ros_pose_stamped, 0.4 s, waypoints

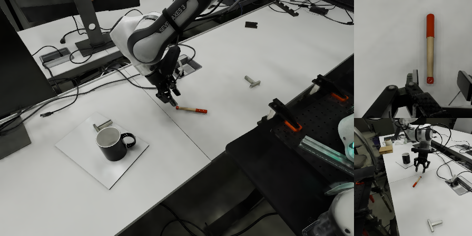R 516 229 64, -36 -38 -85, -72 69 0, 56. Camera 23 504 633, 55 -31 -77, -52 -85 -3
pose: {position: {x: 0.5158, y: 0.2287, z: 0.0640}, orientation: {x: 0.379, y: -0.884, z: 0.109, w: 0.252}}
gripper: {position: 0.0563}

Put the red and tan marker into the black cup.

pose: {position: {x: 0.5014, y: 0.2087, z: 0.0197}, orientation: {x: 0.363, y: -0.890, z: 0.105, w: 0.256}}
gripper: {position: 0.0560}
